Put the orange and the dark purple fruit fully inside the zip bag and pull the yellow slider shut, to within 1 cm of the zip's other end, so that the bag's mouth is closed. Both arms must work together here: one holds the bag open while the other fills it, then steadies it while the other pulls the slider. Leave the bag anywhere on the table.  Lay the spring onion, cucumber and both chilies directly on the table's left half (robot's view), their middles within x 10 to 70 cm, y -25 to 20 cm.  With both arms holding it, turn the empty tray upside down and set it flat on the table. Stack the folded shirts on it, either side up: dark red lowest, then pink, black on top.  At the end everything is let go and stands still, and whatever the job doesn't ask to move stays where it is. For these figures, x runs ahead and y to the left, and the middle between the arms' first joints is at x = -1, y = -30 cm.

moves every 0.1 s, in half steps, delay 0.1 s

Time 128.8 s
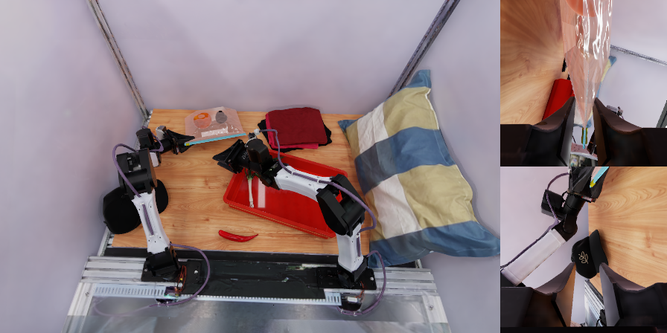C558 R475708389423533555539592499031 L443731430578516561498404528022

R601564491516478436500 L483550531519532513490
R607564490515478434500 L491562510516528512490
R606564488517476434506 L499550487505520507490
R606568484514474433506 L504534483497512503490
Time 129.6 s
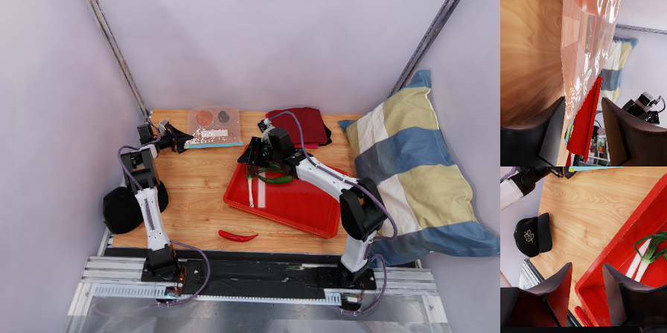C558 R499711390429551548568565533039 L440741436586516549510402515047

R604554478512474438500 L482494475
R594550480509478441500 L463494451
R586546482507480447500 L447492429
R568542481502486455500 L451492438495496498500
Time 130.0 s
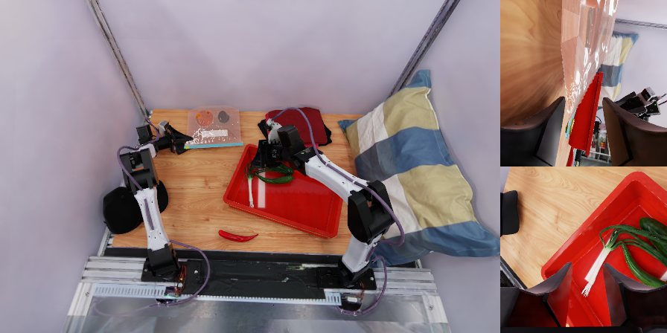C558 R511714389434560545575546548039 L439741433587515547510401513048

R579538485506486454506 L482472438492494512500
R590534487508484448506 L518454437496496526500
R582530488506488454505 L530454450496498526500
R588534487507486451500 L545438458503500536500
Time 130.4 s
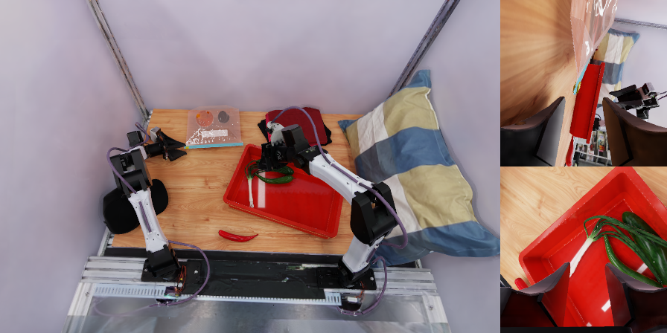C558 R518715389438565544575532558045 L433740424585519549512402516048

R592538486506484449500 L554434468508500542500
R587538484505486452500 L553448466504498540500
R595540482505486447500 L560446463504498544500
R600542480506484445500 L560448463506496548500
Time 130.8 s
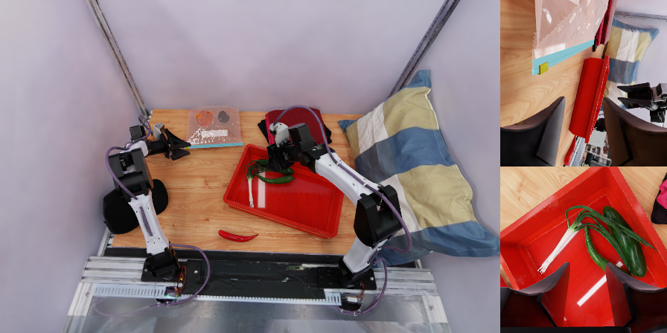C558 R526714390443568545572517567045 L441731419583531547527405514048

R592546477502488449500 L546462466503494542500
R601548475502486445506 L554464463504494544500
R605548476503484442506 L556468462506494548500
R594548474501486447505 L546480465502494540500
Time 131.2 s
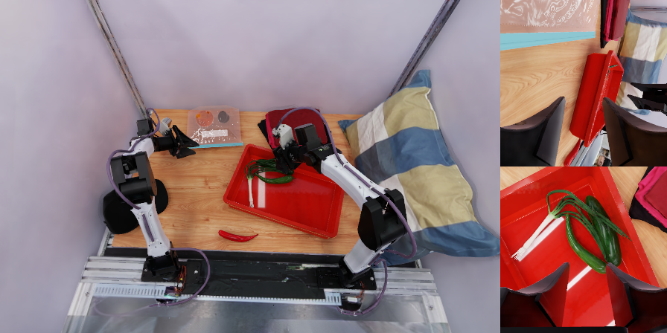C558 R535715390449572547567500574049 L449725414576544548544411511048

R598546474501486447500 L553482461506494543500
R600544474502484445500 L553486461508492547500
R591542473500488450500 L542496462505490541500
R597542473501486447500 L551492462509492544500
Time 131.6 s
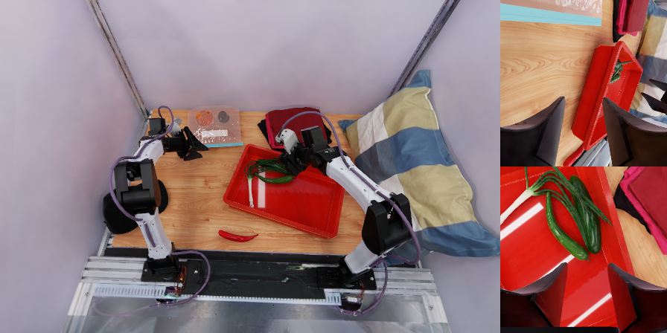C558 R544716390456575549559483579051 L459723407568557547560421510048

R600540474502484445500 L550492465509490546500
R594542474499486448500 L540500467507488541500
R573538477495492459500 L547498464508488542500
R550534476490498467500 L547498462509486544500
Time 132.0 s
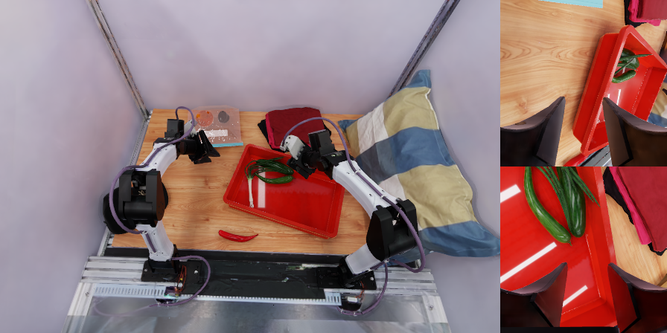C558 R553717389463577552549468581051 L470723401557567547574433505048

R539534474486502473500 L536498467506484539500
R536534473485504476500 L544496461507484541500
R536536473484506479500 L540496463510482542500
R534536474484506479500 L531498467508480538500
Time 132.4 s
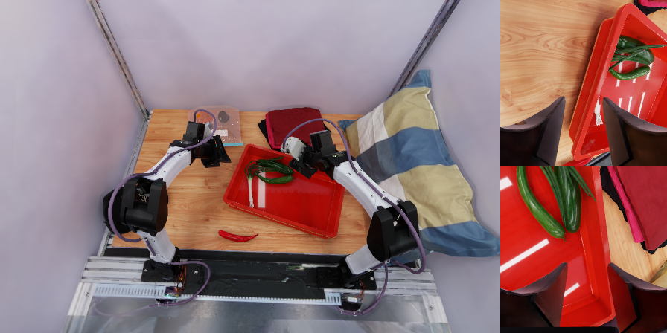C558 R555717390465577553546464582051 L480723395545575548585448502048

R532534473483506481500 L538500462509482540500
R526530475485506485500 L534500463510480542500
R519526479487504490500 L525496473512480538500
R511520484489502494500 L534492474515482539491
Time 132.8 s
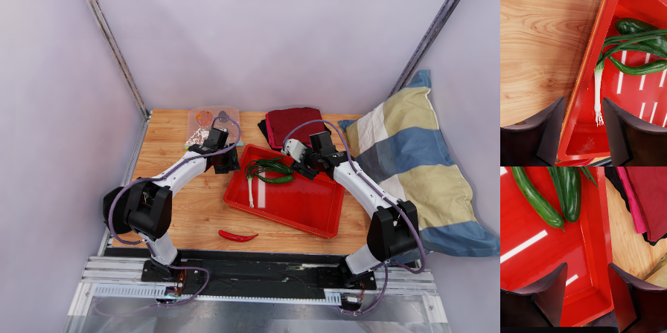C558 R558719388471581551545464582051 L490726387531582548594465500048

R505516491492500497500 L533488486516480537491
R499510498 L531490491518478536494
R496506502 L516496497514480527500
R495500504 L504502498511480526494
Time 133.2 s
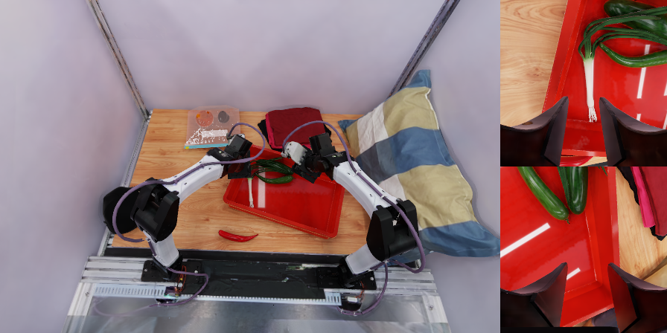C558 R560721386474584548545466583051 L499726381518584551598480497040

R495496504 L499498503511478521494
R495496504 L504494505513480520500
R495496504 L511492500514484518500
R497496503 L508494499512486517500
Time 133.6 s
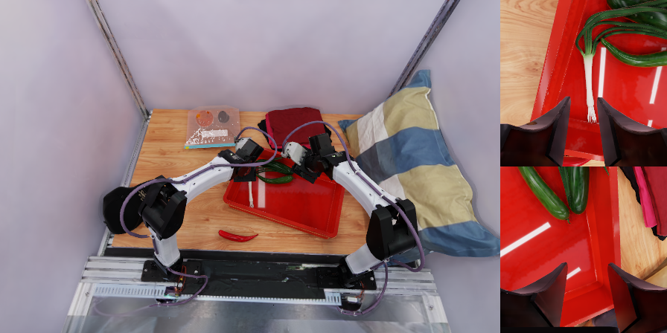C558 R560722386474584548545467583051 L502727379509585552599490500034

R497496503 L502492505513484514500
R497496503 L501490508512484512500
R495496504 L501490506514486511500
R495496504 L504490505514486511500
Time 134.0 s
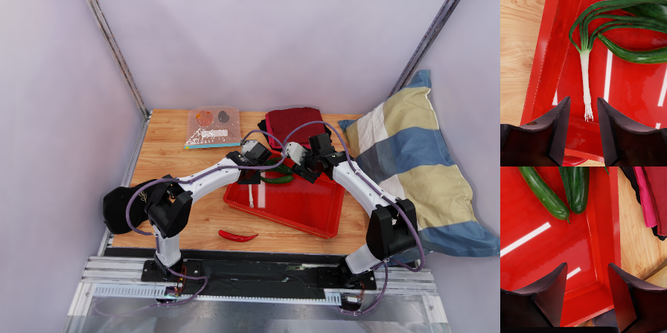C558 R560722386474584548545467583051 L504728377504585552600496500034

R497496503 L499490507513488510500
R497496503 L496490511512486508500
R497496503 L490488513513486505500
R498496505 L489486516512486503500
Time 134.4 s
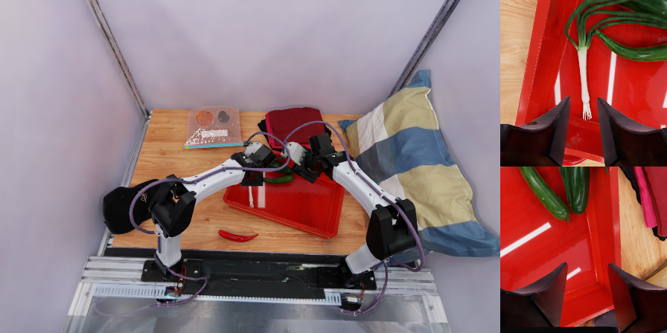C558 R559722386473584547545467583051 L505728376501585552600499500034

R498496505 L491486515512488503500
R500496504 L493486514512488503500
R499496503 L493486514512490503500
R499496503 L496488511510494502500
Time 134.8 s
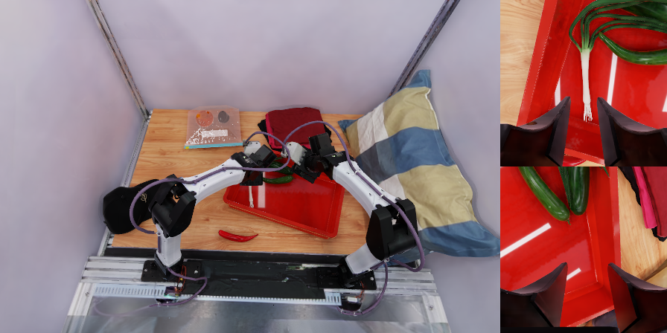C558 R559722386473584548545467583051 L505728377499584554600500503034

L497494508507496501500
L498494505
L499496503
hold
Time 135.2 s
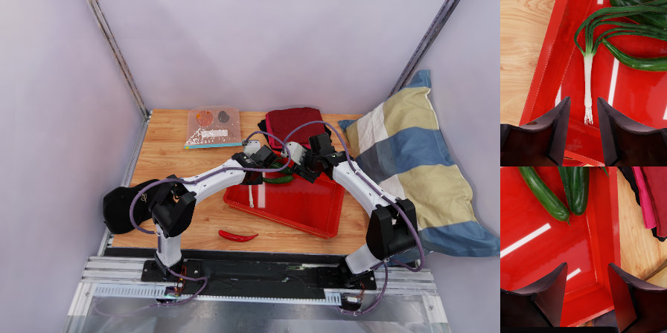C558 R559722386473584548545467583051 L504727378496582557600501506034

hold
hold
hold
hold
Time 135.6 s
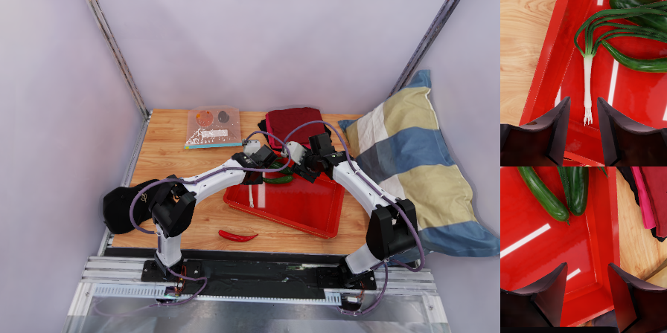C558 R559721386473583548545467583051 L504727378496582557600501506034

hold
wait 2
L498500496
L501530502
L501560508
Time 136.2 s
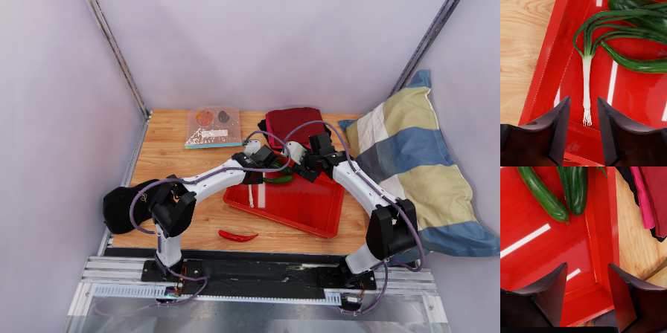C558 R559721386473583548545467583051 L505727379496582558600500506034

L504582514
L506568515
L508568523
L508570523
